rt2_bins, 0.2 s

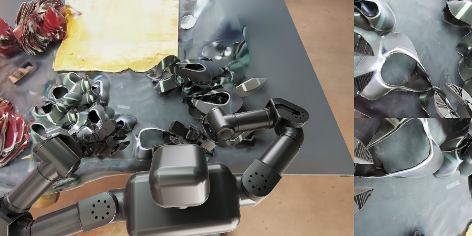R 289 -2 114, 39 49 -78, 85 -51 10, 36. L 261 221 187, 24 -46 -86, -88 -48 1, 22. Camera 11 -1 1109, 34 -2 -94, -11 -99 -2

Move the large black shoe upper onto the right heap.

0 129 127 128 128 128 128 157 127 164 139 135 134 124 193
